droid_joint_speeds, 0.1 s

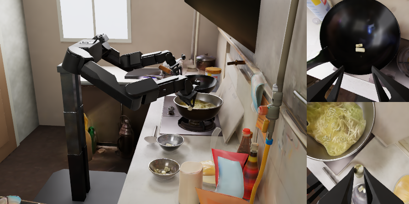R joints -65 21 63 -67 -63 7 69, 601 -72 200, 30 32 -90, 72 -70 -1, 22. L joints 37 -53 -23 84 51 27 -74, 517 500 226, 51 18 -84, 32 -95 -1, 68. Camera 567 -1764 830, -10 93 -34, 99 11 0

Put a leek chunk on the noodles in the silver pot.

[-0.18, -0.61, 0.04, 0.53, 0.10, -0.08, -0.14, 0.82, 0.00, 0.00, 0.00, 0.00, 0.00, 0.00, 0.00, 0.31]
